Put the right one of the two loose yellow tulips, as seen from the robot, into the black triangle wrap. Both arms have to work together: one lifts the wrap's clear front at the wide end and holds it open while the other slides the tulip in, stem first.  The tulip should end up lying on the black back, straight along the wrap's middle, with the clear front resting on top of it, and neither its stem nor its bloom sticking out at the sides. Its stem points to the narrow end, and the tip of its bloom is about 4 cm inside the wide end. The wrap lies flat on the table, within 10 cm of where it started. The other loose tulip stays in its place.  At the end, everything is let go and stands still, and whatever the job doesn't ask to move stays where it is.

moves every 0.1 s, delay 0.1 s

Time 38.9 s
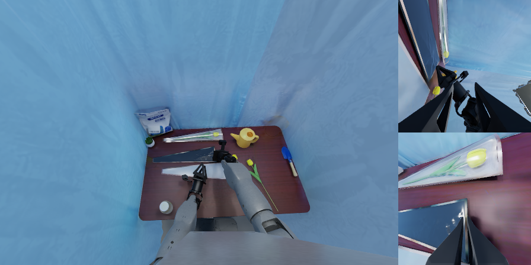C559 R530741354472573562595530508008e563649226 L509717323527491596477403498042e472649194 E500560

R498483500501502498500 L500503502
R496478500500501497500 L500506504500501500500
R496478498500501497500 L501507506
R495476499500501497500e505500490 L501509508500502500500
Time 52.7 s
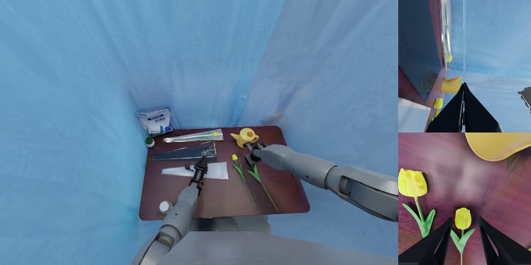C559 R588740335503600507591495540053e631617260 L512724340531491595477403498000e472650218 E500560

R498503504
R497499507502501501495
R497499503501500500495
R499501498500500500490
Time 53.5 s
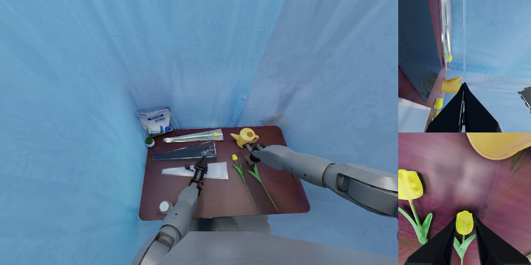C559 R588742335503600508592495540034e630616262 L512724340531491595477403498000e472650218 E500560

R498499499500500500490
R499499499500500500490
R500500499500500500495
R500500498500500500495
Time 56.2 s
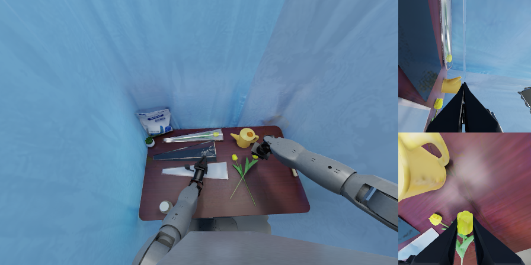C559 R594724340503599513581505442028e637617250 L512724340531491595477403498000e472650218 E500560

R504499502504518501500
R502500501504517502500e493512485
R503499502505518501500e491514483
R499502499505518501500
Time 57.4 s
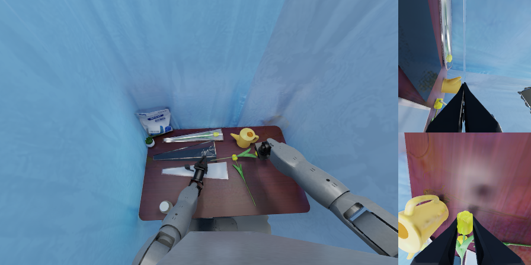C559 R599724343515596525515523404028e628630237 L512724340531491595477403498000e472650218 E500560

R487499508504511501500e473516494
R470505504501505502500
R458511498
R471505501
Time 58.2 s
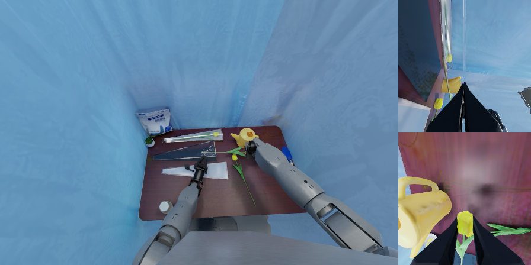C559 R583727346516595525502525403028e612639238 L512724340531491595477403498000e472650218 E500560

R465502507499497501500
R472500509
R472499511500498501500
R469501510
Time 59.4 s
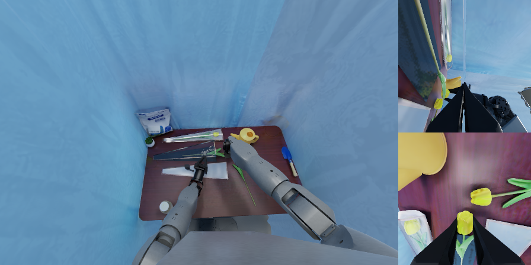C559 R552737349511598517508516402028e588641250 L512724340531491595477403498000e472650218 E500560

R484502508499499503500
R485502508
R488502506500499502500
R491501506
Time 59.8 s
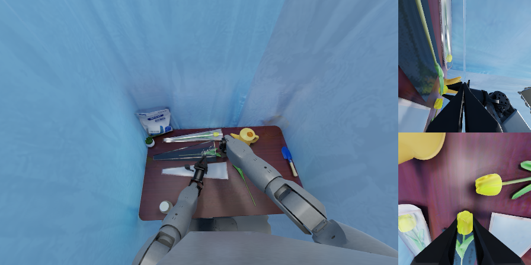C559 R546739350508599514509514401028e583640253 L512724340531491595477403498000e472650218 E500560

R493500507500500502500
R493500507
R493500506
R493500506501500502500
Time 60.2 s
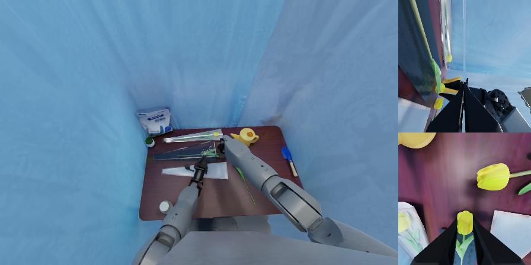C559 R543741350507599513509512401028e580640254 L512724340531491595477403498000e472650218 E500560

R495499506e490499500
R498497506e493499500
R498497503
R498499500
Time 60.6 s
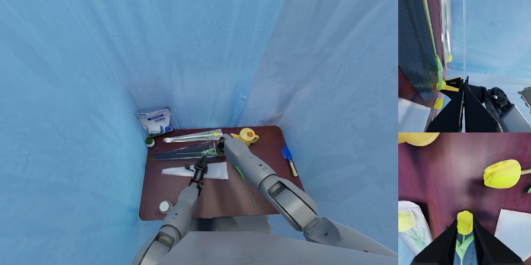C559 R542741353505599514508514401028e577640255 L512724340531491595477403498000e472650218 E500560

R498499501
R499498502
R499497502
R499497502
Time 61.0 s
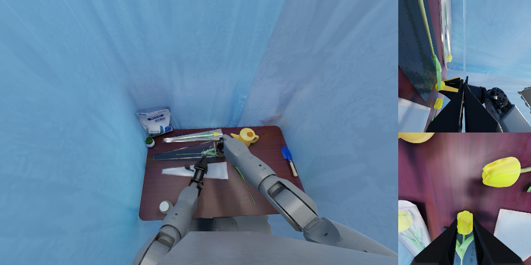C559 R542741352505599514509513401028e577640255 L512724340531491595477403498000e472650218 E500560

R500498501
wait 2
R500499500500500500523
R500499501500500500523
R500499501500500500515
R500498501
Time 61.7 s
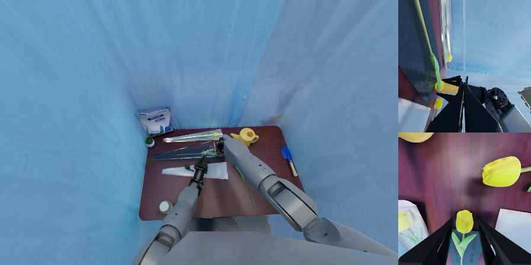C559 R542741352505599514509513401049e577640255 L512724340531491595477403498000e472650218 E500560

R499498501
R499498501
R500498501
R501496500502497500500
R503494500503494499500
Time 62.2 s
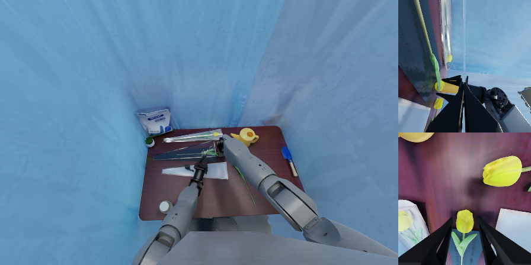C559 R541741352505599514509514401050e578640255 L512724340531491595477403498000e472650218 E500560

R507489500505489499500
R513488499506486498500
R516489498508484497500
R516489498508483497500
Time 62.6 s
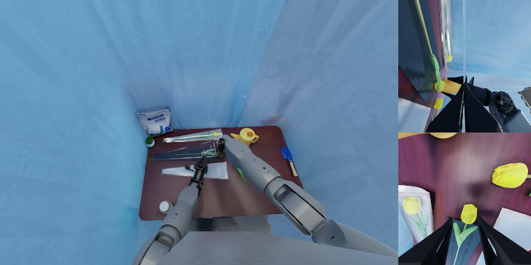C559 R541736354502597523525521406050e584640252 L512724340531491595477403498000e472650218 E500560

R512493496508482497500
R509495498508482497500
R507498498508482498500
R506499498508483498500
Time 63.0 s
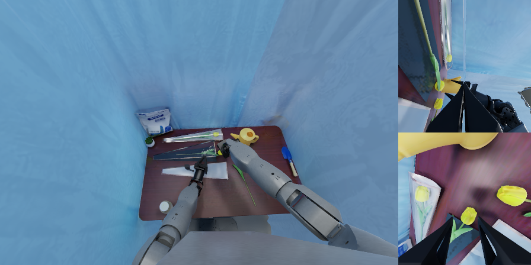C559 R543733354497594534549531419050e595640248 L512724340531491595477403498000e472650218 E500560

R507500498508483497500
R507501498508482497500
R506500499508482497500
R507499500509483497500
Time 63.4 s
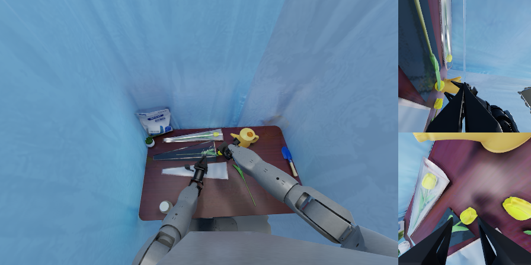C559 R543734353489589543569538439050e602639247 L512724340531491595477403498000e472650218 E500560

R507496503509483498500
R507496503509483498500
R507496503509483497500
R507497502508483497500
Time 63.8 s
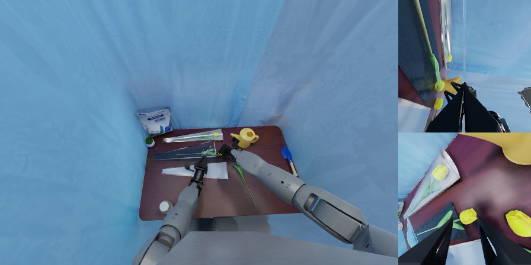C559 R543734353479584551582543463050e609636247 L512724340531491595477403498000e472650218 E500560

R505496502508482497500
R506496504509482497500
R507496504509483498500
R507496504509483498500
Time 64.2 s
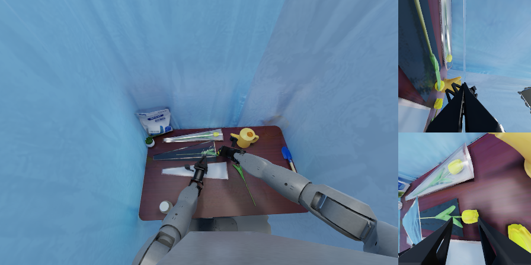C559 R541732353466577553589544492050e614633249 L512724340531491595477403498000e472650218 E500560

R508498503509483497500
R508498503509483497500e507493504
R506498504509483497500e505494504
R505500501508483497500
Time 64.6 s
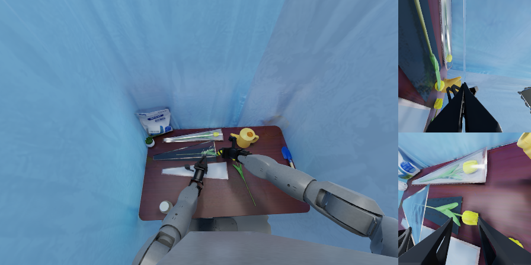C559 R541732353454571553588541522050e617631251 L512724340531491595477403498000e472650218 E500560

R505499503508483497500
R506498505509483498500
R507497506510484498500
R506498506510484497500
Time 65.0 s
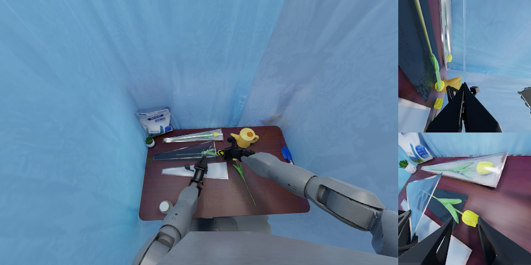C559 R541732352442567547580535548050e618628255 L512724340531491595477403498000e472650218 E500560

R505499504509483497500
R504499504509483498500
R502497505509483498500
R499497504509482498500
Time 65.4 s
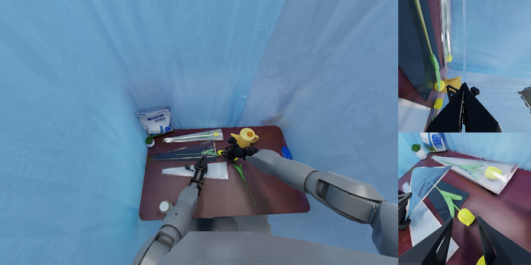C559 R544733352434564540566526570050e618626259 L512724340531491595477403498000e472650218 E500560

R498497504509482498500
R499498505510483498500e487499509
R500498504510483499500e486500509
R499500501509483499500
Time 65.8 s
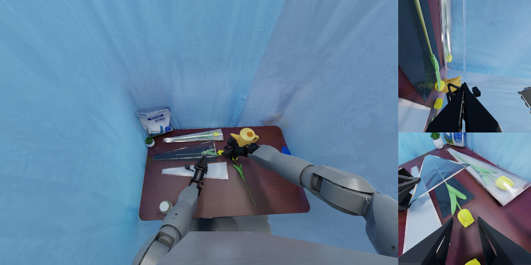C559 R543733353426561529546514588050e614625264 L512724340531491595477403498000e472650218 E500560

R499501499508482498500
R498498503509482498500
R498497505509483498500
R498497505508484499500
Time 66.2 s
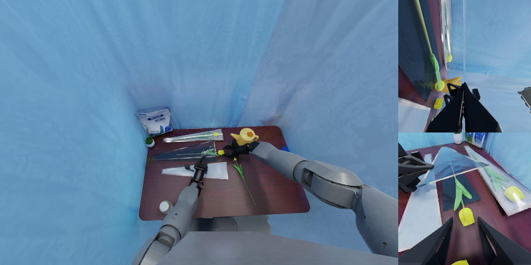C559 R543734351422560517522502597050e608625268 L512724340531491595477403498000e472650218 E500560

R498498503506488499500
R498499501504492499500
R499499500502496500500
hold
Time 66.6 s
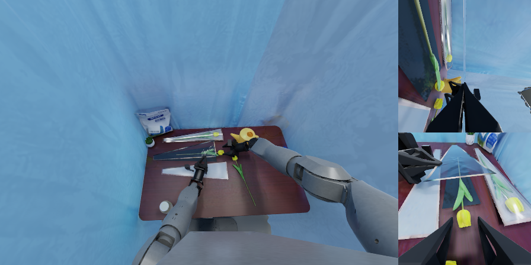C559 R543733353420560509508495600050e602624272 L512724340531491595477403498000e472650218 E500560

hold
hold
hold
hold
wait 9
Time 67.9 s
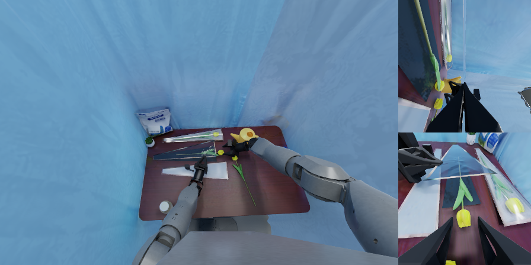C559 R543734353420560509507494600050e601624272 L512724340531491595477403498000e472650218 E500560

R500502499e502501500 Le499502498
R500503499e502502500 Le499503496
R499502500e503503500 Le498504495
R498502502e503504500 Le498505497
R499503502e502504500 L499502499e498505497
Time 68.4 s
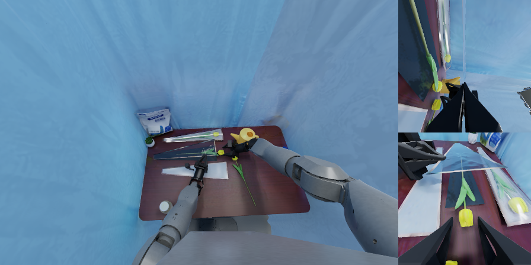C559 R543735352420560508506494600050e601625272 L513723341531491595477403498001e472650217 E500560

R499503502e504505500 L499502499e498506495
R497502502e505505499 Le498507494
R499504501e503505499 L501502498e499507495
R500504501e502504500 Le499505497
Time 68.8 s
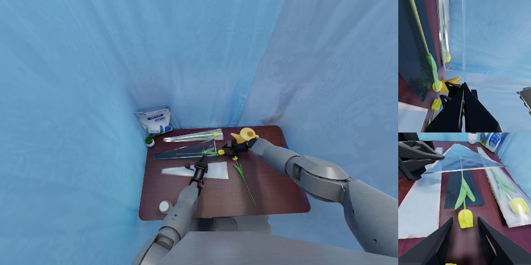C559 R542734352420560508506494600050e601624272 L513722341531491595476403498001e472650216 E500560

R501504501e503504499 Le498506496
R499503501e504505500 Le498506495
R500505501e503505500 Le499506496
R500504501e502505500 Le499505497
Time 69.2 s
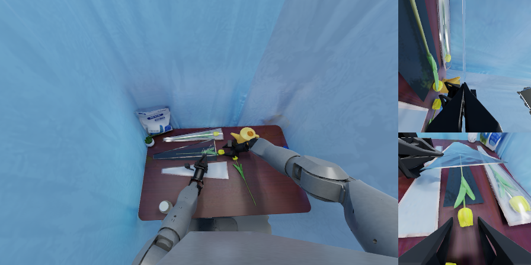C559 R543734352420560508506494600050e601624272 L512721341531491595477403498001e471650215 E500560

R499503502e503505500 Le499506497
R498503501e504505499 Le498507496
R499504501e503506499 Le499507496
R500504501e503505500 L499502500e499506497
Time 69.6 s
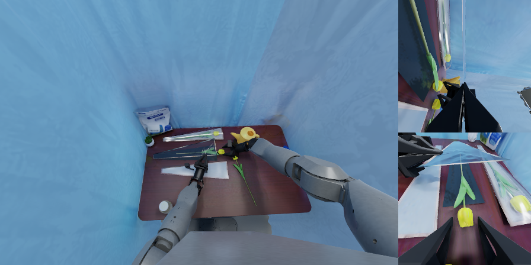C559 R543734352420560508506494600050e601624272 L513720341531491595477403498000e471650214 E500560

R499504500e504505500 Le499506497
R499503500e504504500 Le499506497
R500503500e503504499 Le499505498
R502502501e502502500 Le500502500
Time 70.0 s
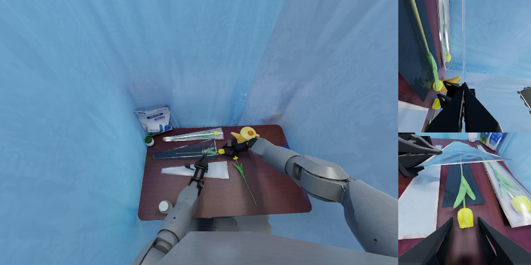C559 R542734352420559508506494600050e601624272 L513719341531491595477403498000e471650213 E500560

R502502501e501501500 Le500502500
R502501502e501501500 Le500502500
hold
hold
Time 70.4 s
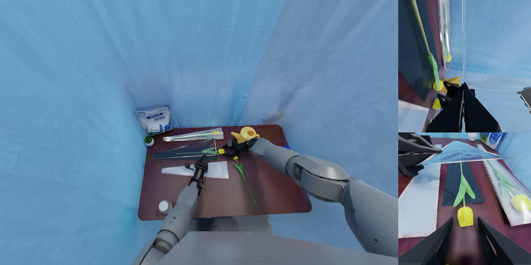C559 R543734352420560508506494600050e601624272 L513719341531491595477403498000e471650213 E500560

hold
hold
hold
hold
hold
hold
hold
hold
hold
R500502500
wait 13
R498504500 L499501500
R496506500
R493507500 L499500500500500499500
R490506500
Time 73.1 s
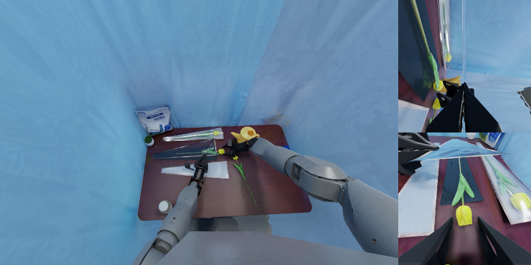C559 R543735353421560509507494600050e600625273 L513719340531491595477403498000e470650213 E500560

R490507498 L499500500
R492508498
R495506497500499500495
R497504498500500500495 Le495502502
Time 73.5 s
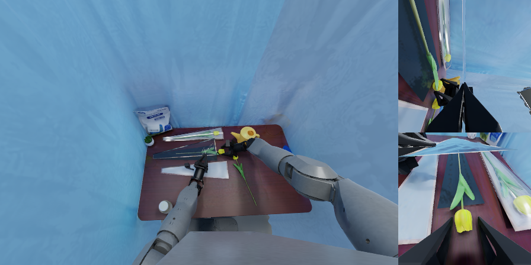C559 R541737353421560509506494600049e594626273 L513719340531491595477403498000e470650212 E500560

R499502498500500500492 Le495502502
R501502499500500500492
R502502499500500500492
R501503499500500500492
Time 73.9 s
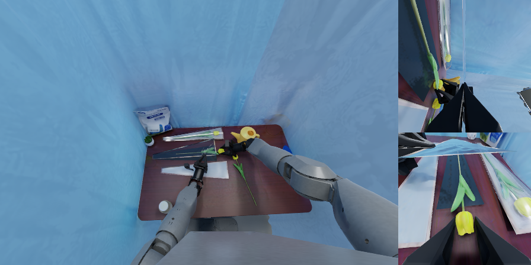C559 R540736353420560509506494600037e594626273 L512719340531491595476403498001e469650212 E500560

R501502499500500500492 L502501500
R500502498500500500492
R500502499499500500492
R501503500500500500495
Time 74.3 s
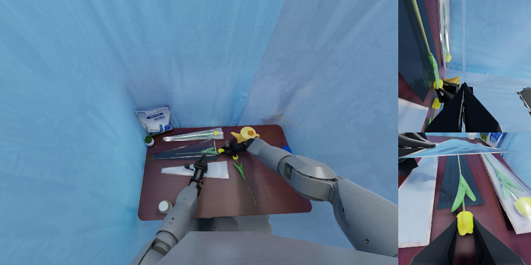C559 R540736353420560509506494600028e594626273 L512719340531491595476403498001e469650212 E500560

R498502499500500500495
R499502500500500500506
R501502500
hold
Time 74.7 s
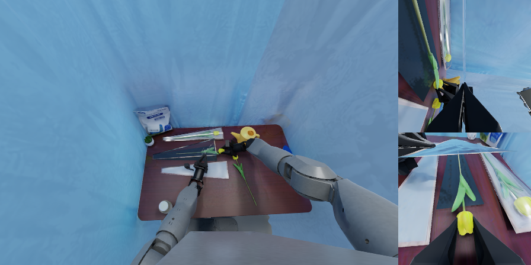C559 R540736353420560509506493600028e594626273 L512719340531491595476403499000e469650212 E500560

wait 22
R498501500
R495501499
R487500498
R478499498500499500500
R472500497500498501500
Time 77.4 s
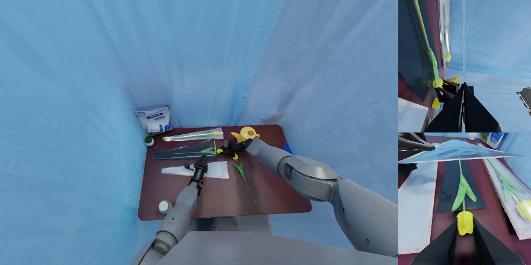C559 R537736352420560509506494600028e594626273 L512719340531491595476403498001e469650212 E500560

R470499498
R473499499500498501500
R478501497
R479500499
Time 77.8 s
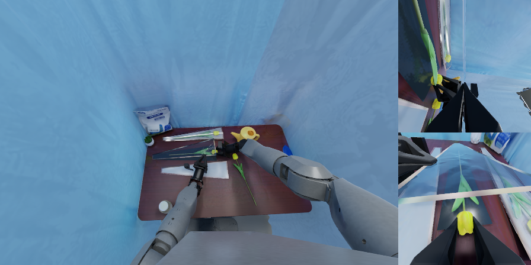C559 R527736351420559507504494600028e591627273 L512719340530491595476403498001e469650212 E500560

R483500500
R490501501
R491501501
R490501501
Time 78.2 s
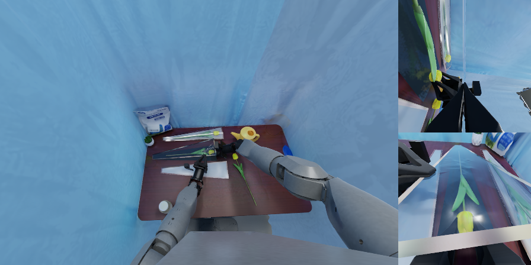C559 R523736351420559507504494600028e588627274 L512719340530491595476403498001e469650212 E500560

R489501500
R489501500
R492501501
R493501501
